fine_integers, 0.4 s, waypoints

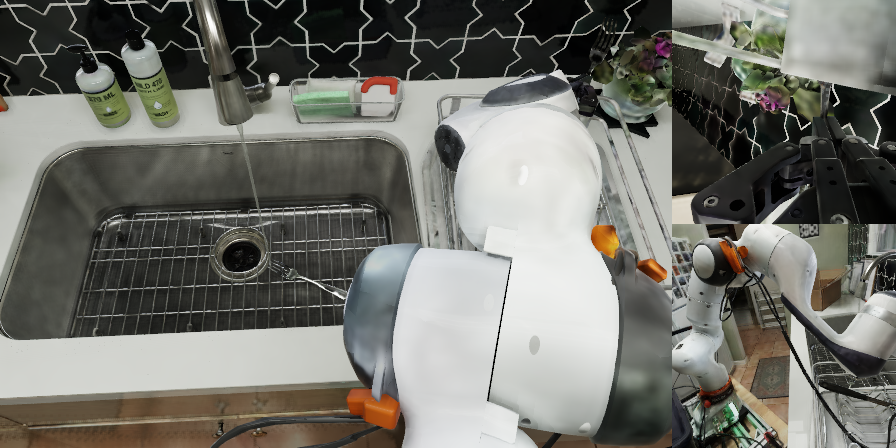R 256 -782 169, -18 -96 -21, 97 -14 -20, 5. Camera 129 -10 764, 36 -40 -84, -75 -66 -1
25625,-78234,16899,14060,14424,-13548,456

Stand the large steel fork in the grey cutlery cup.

25538,-78132,16968,14072,14424,-13539,397
